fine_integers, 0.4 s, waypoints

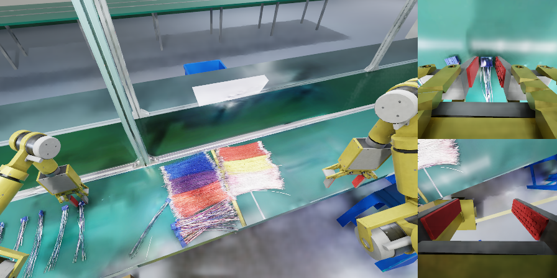R 413 -429 191, -1 -1 -100, -1 -100 1, 83. L 452 522 20, -1 0 -100, 33 -94 0, 30. Base. Camera 59 1 764, 71 0 -71, -1 -100 -1
41271,-42945,19097,31364,-206,-91,8300,45236,52178,1959,-30957,-5298,124,2965,0,0,0

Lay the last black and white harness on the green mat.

41280,-42972,19096,31361,-235,-88,8300,45035,51979,3559,-31000,-5265,-1,3097,0,0,-3
